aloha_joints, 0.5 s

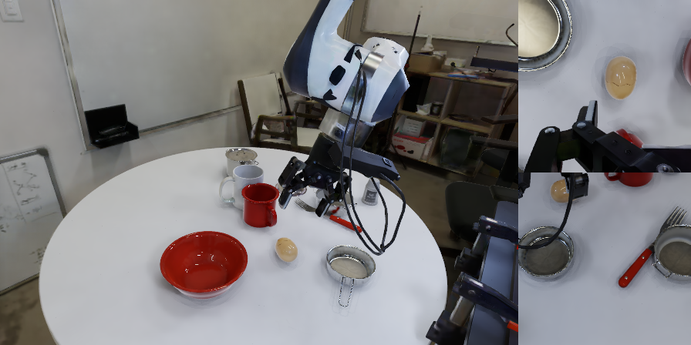R joints 10 31 -4 -132 83 163 -39, 506 50 117, 20 31 -93, 52 77 37, 88. Camera 242 535 491, 54 -70 -47, -78 -63 4
[0.174, 0.546, -0.062, -2.302, 1.444, 2.837, -0.682, 1.00]

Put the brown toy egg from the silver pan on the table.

[0.176, 0.537, -0.064, -2.309, 1.441, 2.834, -0.679, 1.00]
